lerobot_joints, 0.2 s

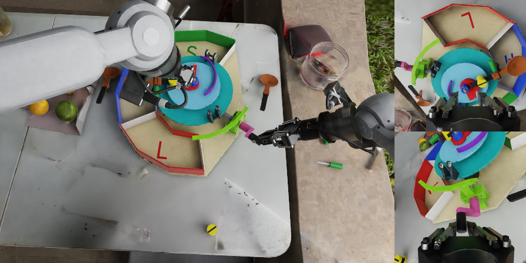R joints -117 -25 61 99 92 -26 -46, 426 -170 87, 4 75 -66, 72 -49 -50, 19. L joints 107 63 -89 -100 7 -42 48, 509 25 234, 32 -13 -94, 39 92 1, 33. Camera 122 -27 896, 37 1 -93, 4 -100 0
{"right_j1.pos": -117.2, "right_j2.pos": -25.1, "right_j3.pos": 60.9, "right_j4.pos": 99.0, "right_j5.pos": 91.7, "right_j6.pos": -25.5, "right_j7.pos": -45.5, "right_grip.pos": 21, "left_j1.pos": 107.2, "left_j2.pos": 63.0, "left_j3.pos": -89.4, "left_j4.pos": -99.9, "left_j5.pos": 7.1, "left_j6.pos": -42.5, "left_j7.pos": 48.4, "left_grip.pos": 38}

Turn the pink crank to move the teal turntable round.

{"right_j1.pos": -116.6, "right_j2.pos": -26.5, "right_j3.pos": 57.8, "right_j4.pos": 100.0, "right_j5.pos": 93.2, "right_j6.pos": -22.8, "right_j7.pos": -44.2, "right_grip.pos": 0, "left_j1.pos": 107.2, "left_j2.pos": 63.0, "left_j3.pos": -89.4, "left_j4.pos": -99.9, "left_j5.pos": 7.1, "left_j6.pos": -42.5, "left_j7.pos": 48.4, "left_grip.pos": 38}
